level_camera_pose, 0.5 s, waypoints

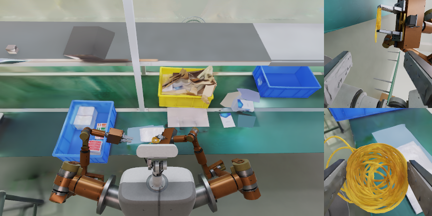R -18 1184 503, -74 63 21, 30 2 96, 49. L -190 1137 485, 94 33 -7, 33 -94 -3, 47. Camera 1380, 2 84 55, 100 -2 0
R495796376426563521530502596049 L452784371594533493533406497047

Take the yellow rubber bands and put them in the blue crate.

R469788368421560513516500599007 L453784371594533492533406497047
